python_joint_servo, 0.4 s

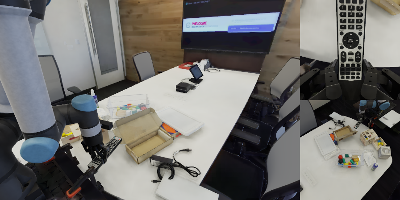R joints -215 -65 160 -184 -89 -51, 282 -30 117, 0 1 -100, 28 -96 -1, 47. Camera 67 -512 636, 69 56 -45, 62 -78 -3
arm.servo_j([-3.750, -1.133, 2.784, -3.218, -1.561, -0.889])
arm.gripper.move(0.047)

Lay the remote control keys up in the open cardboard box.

arm.servo_j([-3.686, -0.993, 2.378, -2.918, -1.425, -0.497])
arm.gripper.move(0.007)
